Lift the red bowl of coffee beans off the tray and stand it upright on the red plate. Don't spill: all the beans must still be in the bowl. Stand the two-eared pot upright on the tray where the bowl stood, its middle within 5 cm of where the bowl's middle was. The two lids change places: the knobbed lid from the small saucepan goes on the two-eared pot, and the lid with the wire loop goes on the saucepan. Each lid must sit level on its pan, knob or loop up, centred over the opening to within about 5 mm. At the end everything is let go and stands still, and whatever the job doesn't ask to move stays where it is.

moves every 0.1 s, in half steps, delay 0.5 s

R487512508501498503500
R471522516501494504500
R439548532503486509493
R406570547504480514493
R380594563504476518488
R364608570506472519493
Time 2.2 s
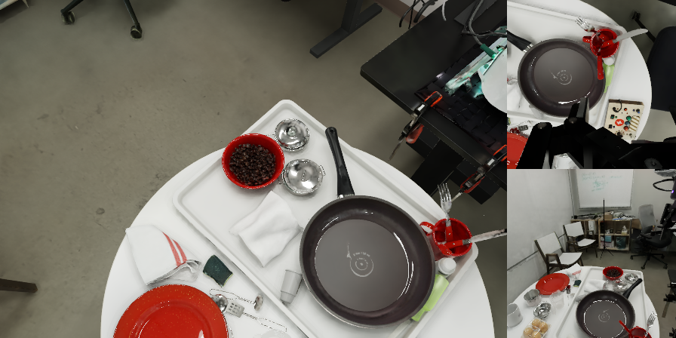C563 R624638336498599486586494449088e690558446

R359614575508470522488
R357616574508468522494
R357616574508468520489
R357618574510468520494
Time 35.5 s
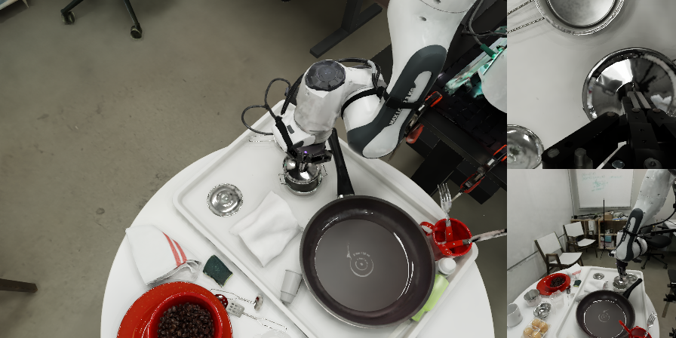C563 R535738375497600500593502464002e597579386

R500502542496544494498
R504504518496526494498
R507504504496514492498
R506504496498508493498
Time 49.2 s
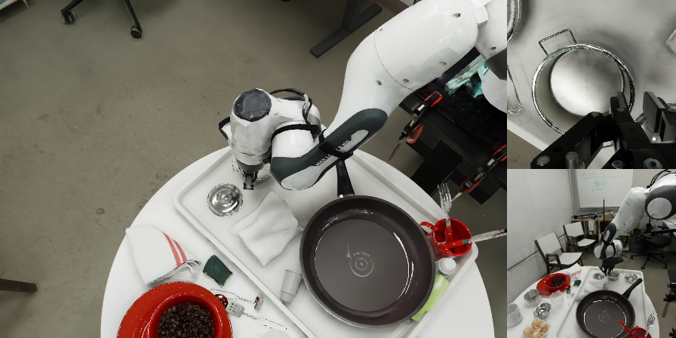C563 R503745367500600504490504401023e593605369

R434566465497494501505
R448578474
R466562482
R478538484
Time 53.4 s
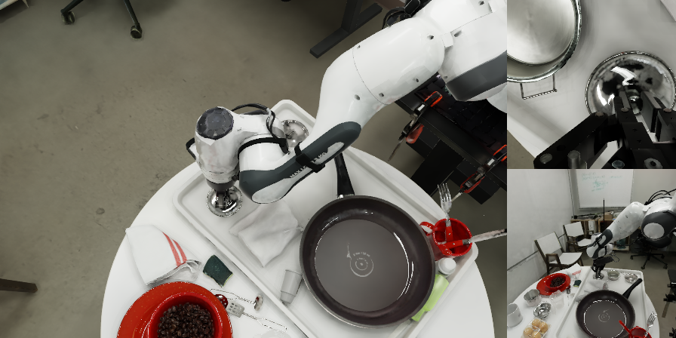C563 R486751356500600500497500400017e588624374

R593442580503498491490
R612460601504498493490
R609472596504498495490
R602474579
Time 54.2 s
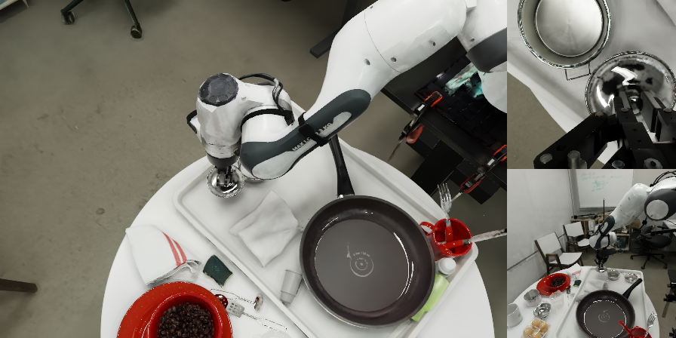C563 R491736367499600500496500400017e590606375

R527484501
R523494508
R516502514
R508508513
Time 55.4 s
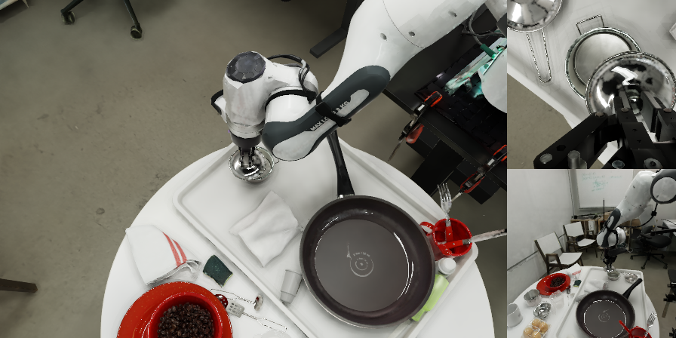C563 R501733373501600500497500400017e594594375

R494504498
R496506499
R498506499
hold
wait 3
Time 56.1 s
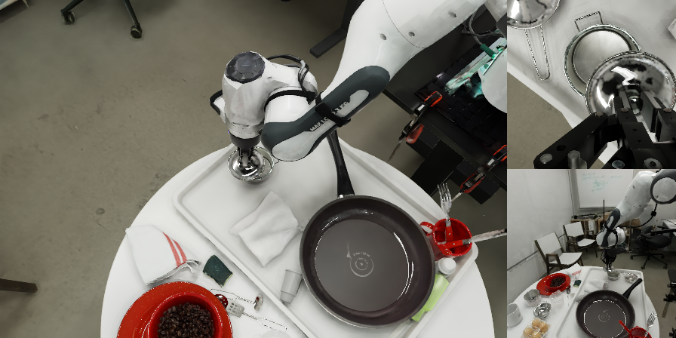C563 R501733373500600500497500400017e594594375

hold
hold
hold
R509504510
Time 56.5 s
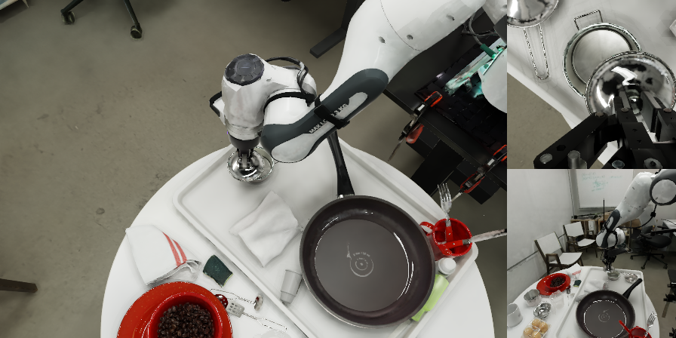C563 R500733372500600500497500400017e593595375

R517510518
R526518528
R533524534
R530522531
R526522523
R520520515
R518520510
R515518507
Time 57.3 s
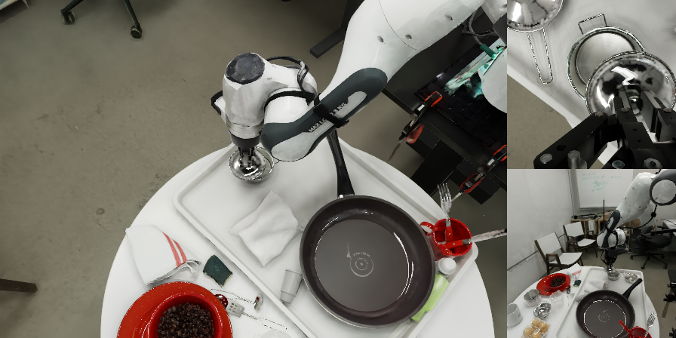C563 R502735375501600501495501400017e593595375

R511520504
R510520501
R507522498
R507518498
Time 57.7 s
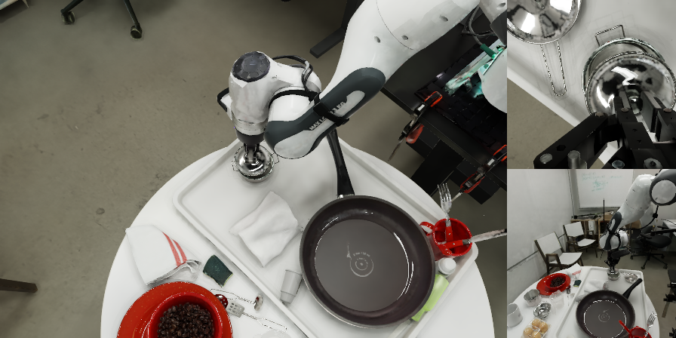C563 R505738379502600501495501400017e593596376

R505512497
R501508498
R501504498
R499502496
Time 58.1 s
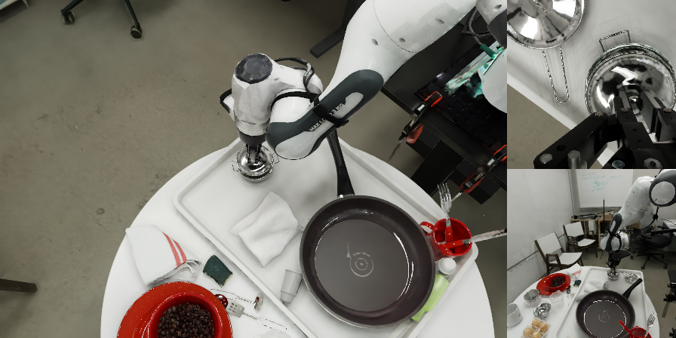C563 R506741380502600501495501400017e592597376

hold
hold
R504500499
R504498501
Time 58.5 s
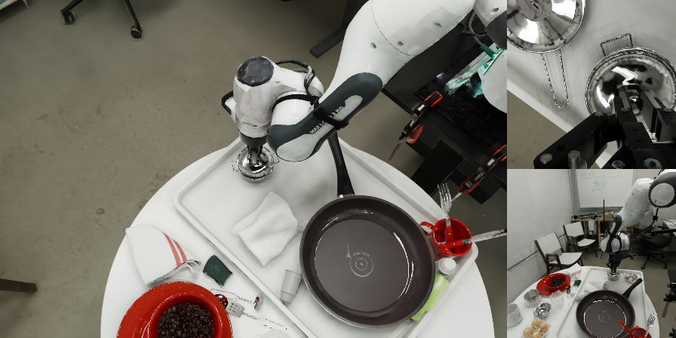C563 R506742380501600501495501400017e592598376

R504498501
R504498501
R504496499
R503496499
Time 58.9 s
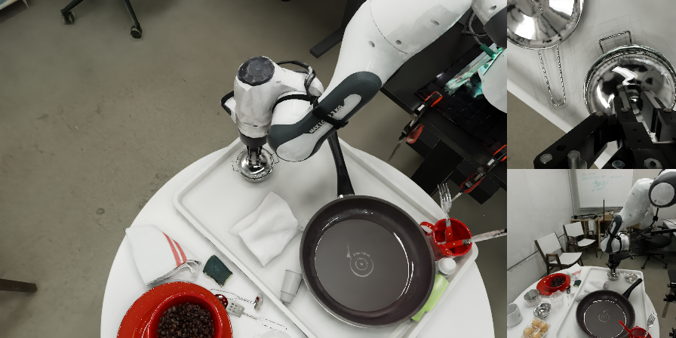C563 R506743379500600500497500400017e591598377

R503496499
R503496499
R503496499
R501496498
R501496498
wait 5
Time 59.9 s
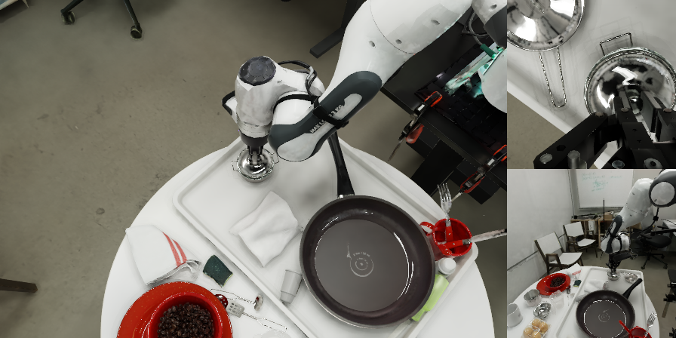C563 R506742379500600500497500400017e592597377

R500500500500500500514
R500500500500500500507
R500498500500500500507
R500494500
R500484500
R502476501
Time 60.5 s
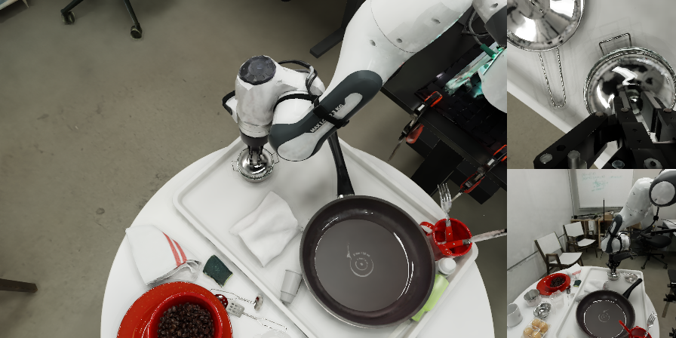C563 R506742379500600500497500400017e592597377

R501464503
R503454503
R506438506
R511422510
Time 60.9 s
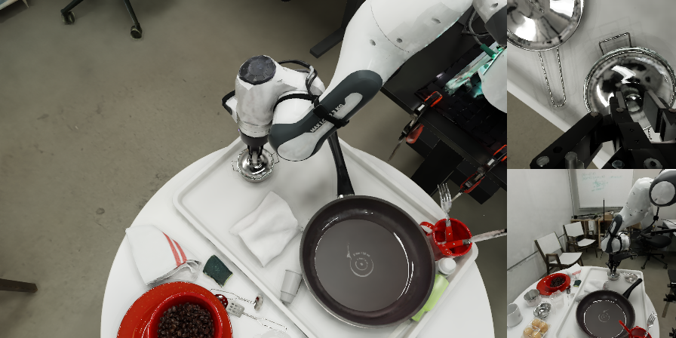C563 R506742379500600500497500400024e592596377

R526404522502500494531
R542388533502500494531
R549386542502500494540
R557386544502498494540
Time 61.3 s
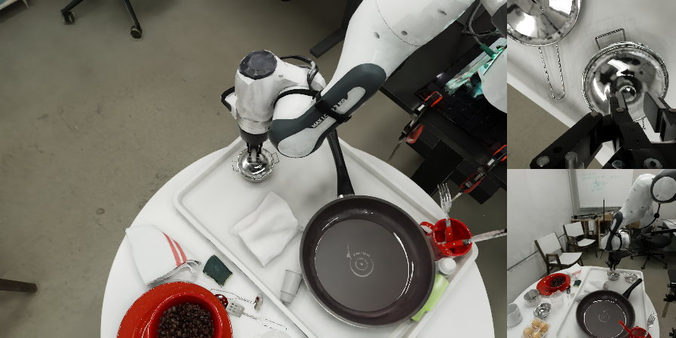C563 R505737378498600499496499400024e594592378

R553408537503498492540
R547428529503498492533
R533458520504498495524
R523480514504498495515
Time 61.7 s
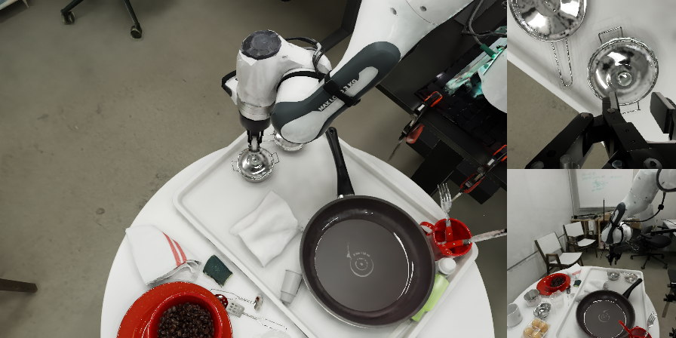C563 R507723381498600499495499400046e598583379

R515494511504498495506
R507498511506498496500
R502498511506498496500
R501496511505498497500
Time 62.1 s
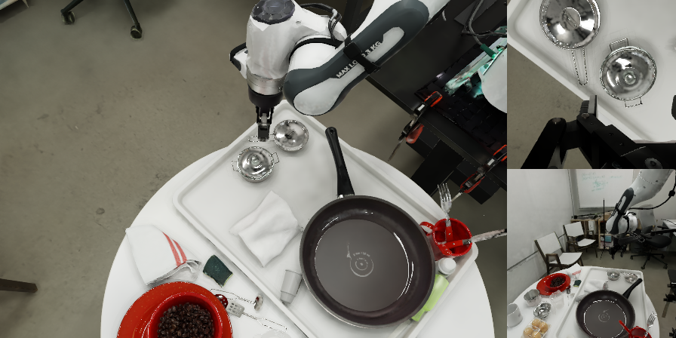C563 R512711385498600498495498400082e604573381

R499496508
R499498504
hold
hold
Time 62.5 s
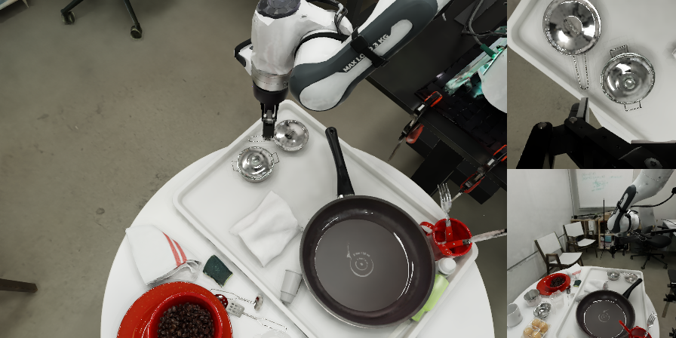C563 R514710385499600498496498400088e606571382

R496498499
R496498499
R496500499
hold
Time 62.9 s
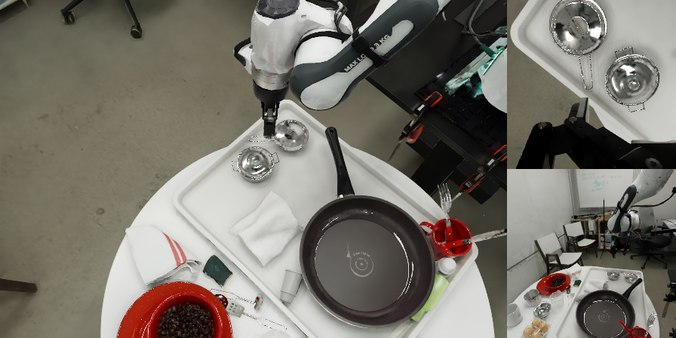C563 R514710386500600500497500400088e606571382

hold
hold
hold
hold
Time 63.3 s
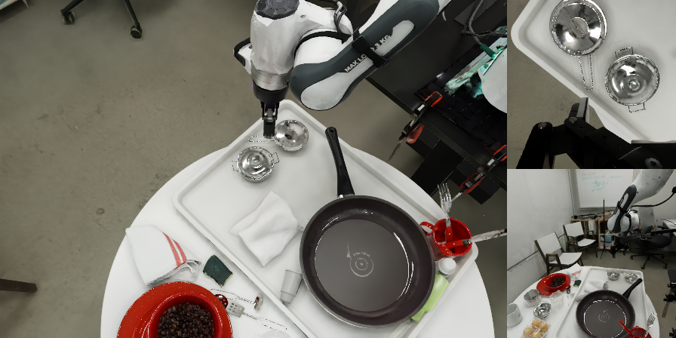C563 R514710386500600500496500400088e606571382

hold
hold
hold
hold
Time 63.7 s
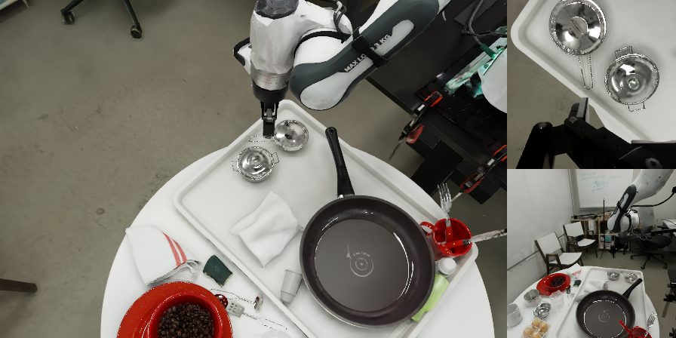C563 R514710386500600500496500400088e606571382

hold
hold
hold
hold
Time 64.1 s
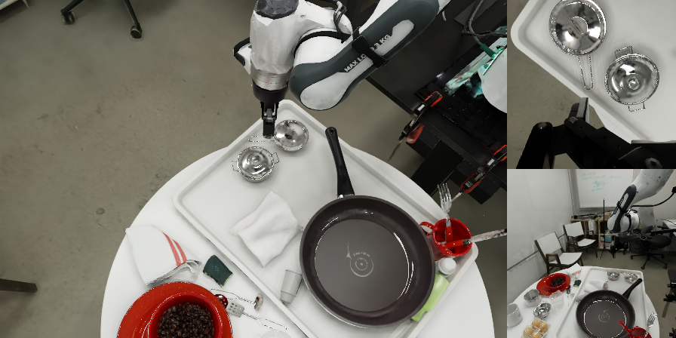C563 R514710386500600500496500400088e606571382

hold
hold
hold
hold
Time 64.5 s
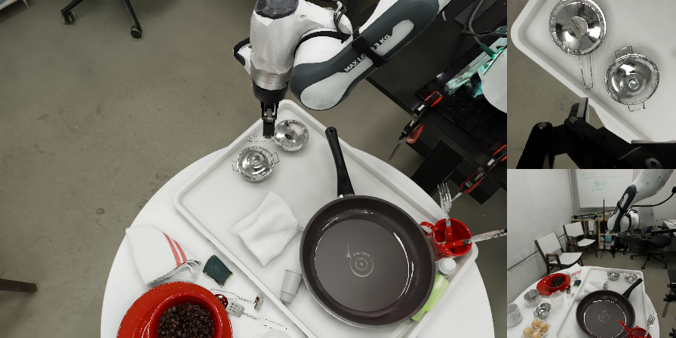C563 R514710386500600500496500400088e606571382

done
